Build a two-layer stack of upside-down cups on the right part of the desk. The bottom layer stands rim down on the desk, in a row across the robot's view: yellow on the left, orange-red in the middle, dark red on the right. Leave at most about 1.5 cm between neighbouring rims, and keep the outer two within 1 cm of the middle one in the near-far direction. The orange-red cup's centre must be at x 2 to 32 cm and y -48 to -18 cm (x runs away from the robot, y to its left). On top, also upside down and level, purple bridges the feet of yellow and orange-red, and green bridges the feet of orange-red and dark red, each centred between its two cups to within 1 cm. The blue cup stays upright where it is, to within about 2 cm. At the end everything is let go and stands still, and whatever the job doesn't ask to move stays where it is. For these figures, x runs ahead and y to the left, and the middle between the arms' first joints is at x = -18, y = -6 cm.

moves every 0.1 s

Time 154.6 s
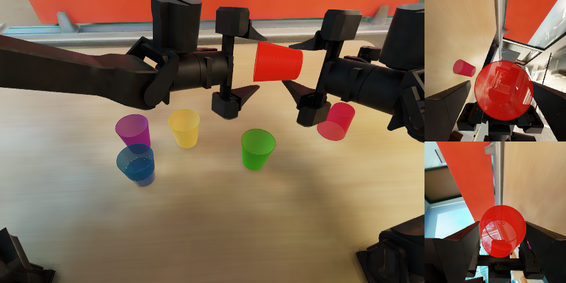C551 R536557351445525580496595468057 L524559353584522550505406534086

R510500498 L485499500
R507500499 L491500499
R507502499501499495500 L492500498503502504500
R509503498502498490500 L491502496505504508500
R511504499503497485500 L491505493508506512500
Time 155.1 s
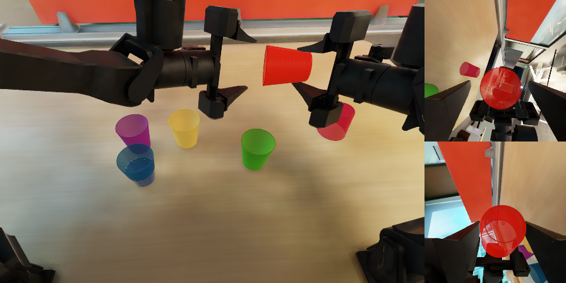C551 R541558351446528579505595470057 L518559352584526547513406530086

R510506500502496483500 L494506491510507514500
R509507501503496482500 L496507490511507515500
R509508501503496482500 L497508491511507515500
R508510501502496482500 L499508491510507515500
R507510501502496482500 L499508491510507515500
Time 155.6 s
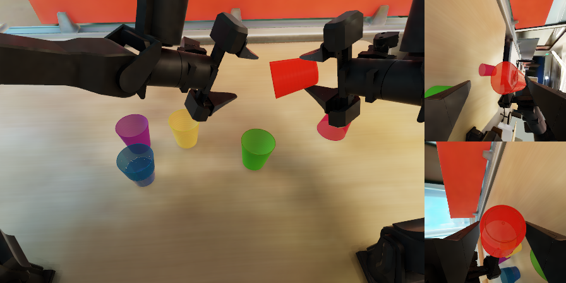C551 R545562351451541577536590475057 L517564347581541542540409511086

R507511502502496482500 L500508490511507515500
R507510503502496482500 L500508490511507515500
R506510502502496482500 L500509491510507515500
R507510502503496482500 L501508491510507515500
R506511502502495482500 L502508491511507515500
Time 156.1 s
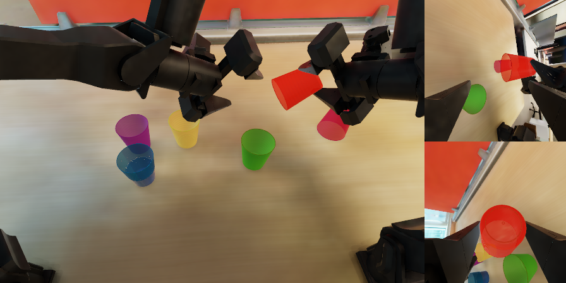C551 R548567352460553575564575482057 L516568342574554540562423489086

R506511502502495482500 L502509491511507515500
R506511502502495482500 L501510491510507515500
R505511502503495483500 L501510491510507515500
R505511503503495483500 L502509492510507515500
R505512502502495482500 L502508492510507515500
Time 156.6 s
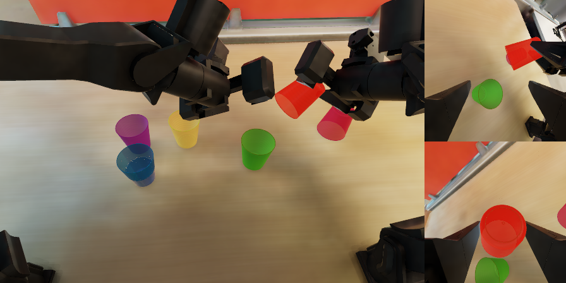C551 R551573353469560574585553492057 L517573337563566541577445468086

R505512502502495482500 L502509492510507515500
R506511502502495482500 L502510492510507515500
R505511502502495483500 L503509492511507515500
R505512502502495483500 L503509492511507515500
R505512502503495482500 L503510492510507515500
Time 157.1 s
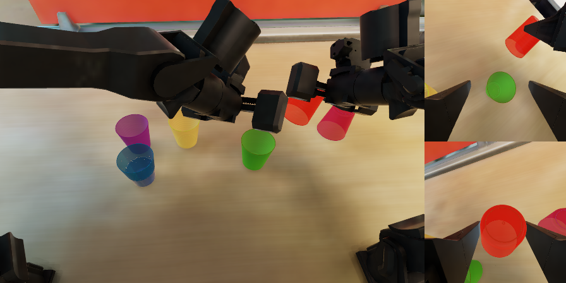C551 R553578353482565574597525502057 L517578333550573546583474450086

R505511502503495482500 L503509493510507515500
R505511502502497488500 L503509494507505510500
R505511502501498494500 L503510495504503505500
R505510501500499497500 L503510496502501502500
R504508501500499497500 L503508496501501502500
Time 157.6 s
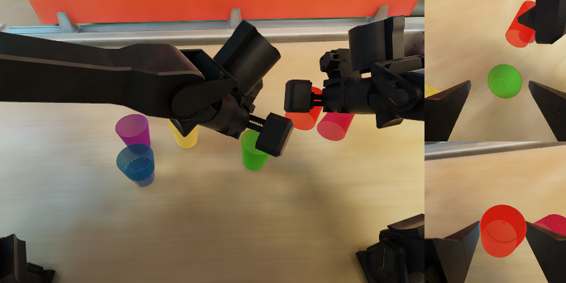C551 R556583354488566575599510507057 L519583330544576549582490443086

R503508501500499497500 L503507496501501502500
R503507501500499497500 L503506497502501502500
R503506501 L502506497
R503505501500500498500 L502506497501501501500
R503506501 L502506497501501501500
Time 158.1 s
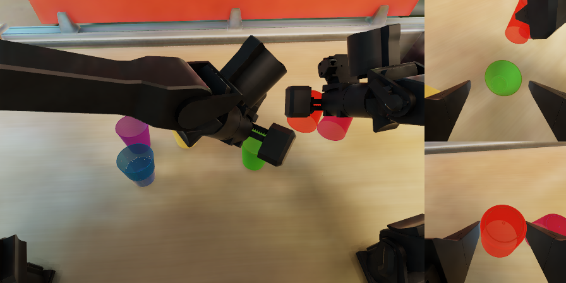C551 R557586355490566574599506508057 L519586329542576550581493442086

R502505500501500498500 L502505498501501501500
R502505500 L502504498
R502504501500499498500 L502504498501501502500
R503503501 L502504498
R502505500 L502504498
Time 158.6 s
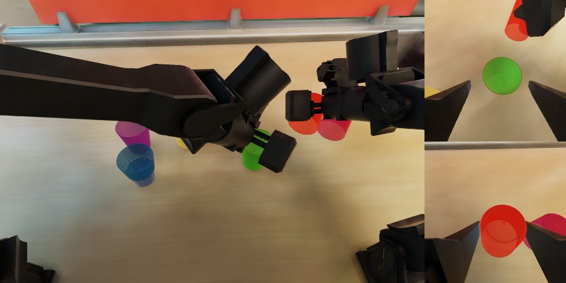C551 R558588355491566575600503509057 L520588328541576550580496441086

R501504500500500499500 L502504498501501501500
R502504501500500498500 L502503498
R502505501 L502504498
R502504501501499498500 L502504498501501501500
R503504500 L502504498
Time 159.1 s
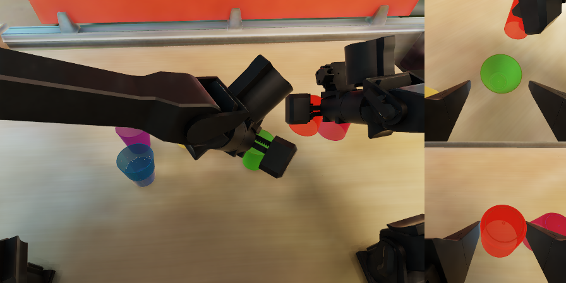C551 R559590355492566575599501510057 L520590327540576551580498440086

R502503500 L501503499
hold
hold
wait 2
R501504502 L503505503
R503508504500500499500 L506509506
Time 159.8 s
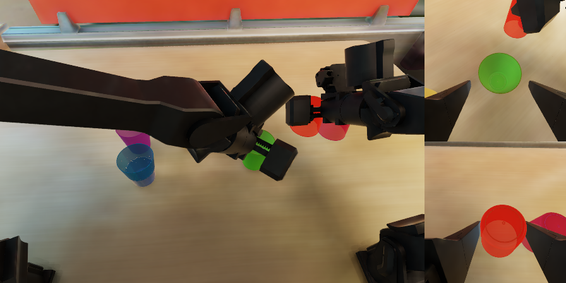C551 R560591356492565575600500510057 L521592327540576551580499440086

R504509505 L507510508
R503509505 L507510507
R502505503 L505506504
R501506502500500499500 L504507504
R502508503 L505510505
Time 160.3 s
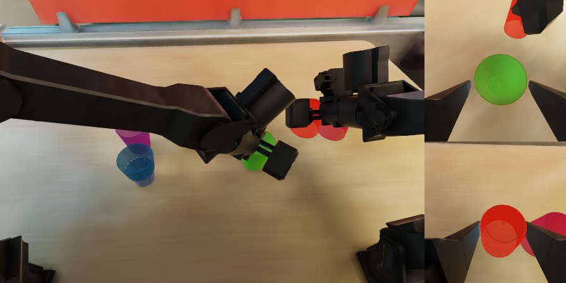C551 R561595358493565575600499510057 L524596330540577551580499440086

R502510503 L506512507
R501507502 L504507505
R501506501 L504507504
R501509501 L505510505
R501507501 L504508504
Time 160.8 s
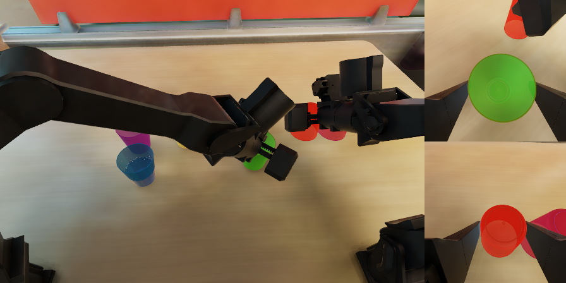C551 R562599359494565575600499510057 L526601333539577551580499440086

R501503501500501500515 L501503502500500500475
R500500500500501500515 L500499500500500500474
R499500500500500500510 L500499500500500500488
L500501500500500500493
L501500500500500500493
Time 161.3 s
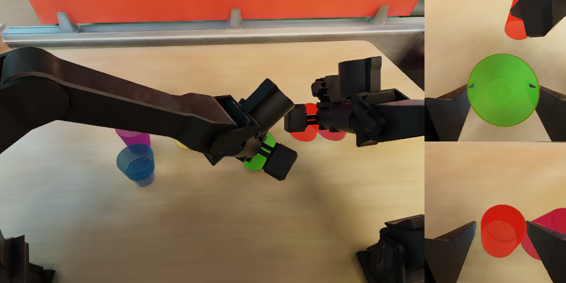C551 R562599359494565575600499509071 L526602333539577551580499440068

L500500500500500500493
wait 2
R500493498 L499492500499499498490
R500485496 L498485501498497495490
R500477495 L490476505495495490490
R499473495 L483473509493493487504
